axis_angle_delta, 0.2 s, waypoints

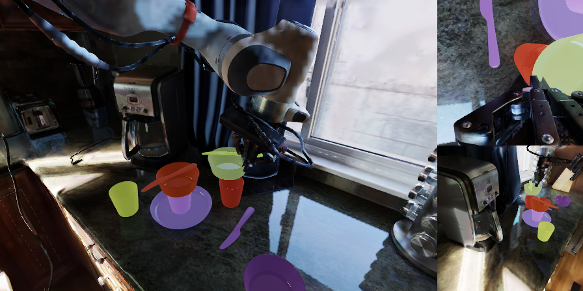R 626 -141 163, 0 26 -97, -4 97 26, 2. Camera 204 -396 487, 68 57 -47, 64 -77 0

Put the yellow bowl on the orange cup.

position: 0.7 -0.5 -1.6; rotation: -0.41 0.44 -0.80 2.5; gripper: 0.0
